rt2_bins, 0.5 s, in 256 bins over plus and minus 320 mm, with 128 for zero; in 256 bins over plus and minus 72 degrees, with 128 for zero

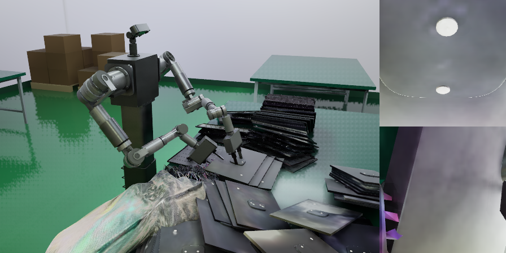R 509 -2 62, 72 30 -63, 61 16 78, 52. L 615 44 73, 33 -1 -94, 12 99 3, 71. Camera 944 -1677 905, -32 88 -34, 94 34 0

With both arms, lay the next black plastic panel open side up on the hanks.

0 128 128 137 141 104 130 166 130 128 133 128 130 128 77
